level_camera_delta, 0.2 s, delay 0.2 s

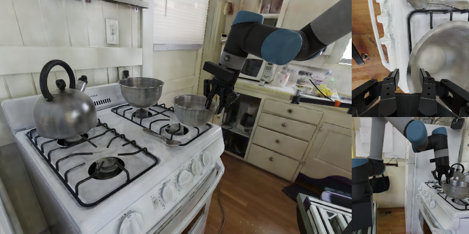R 150 220 587, -17 98 14, -71 -21 67, 36. Camera 340, 3 41 91, 100 -6 0

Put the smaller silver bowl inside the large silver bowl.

R498508500499500500501
